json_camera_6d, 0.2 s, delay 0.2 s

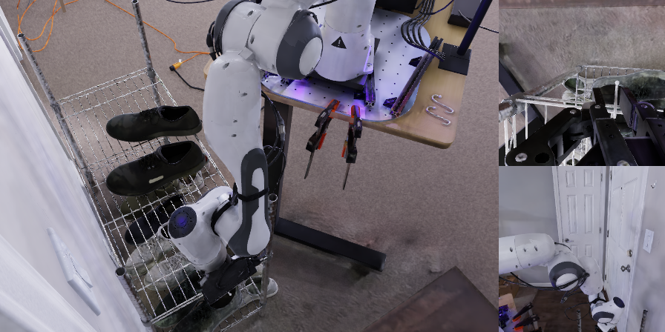R -50 309 1200, 27 56 79, -81 57 -12, 22. Camera 863, 0 -58 -81
{"arm": {"position": [-0.050, 0.309, 1.200], "rotation": [0.513, 0.607, -0.607, -0.815, 0.566, -0.123], "gripper": 0.022}}

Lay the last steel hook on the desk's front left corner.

{"arm": {"position": [-0.064, 0.311, 1.208], "rotation": [0.502, 0.612, -0.611, -0.829, 0.542, -0.138], "gripper": 0.022}}
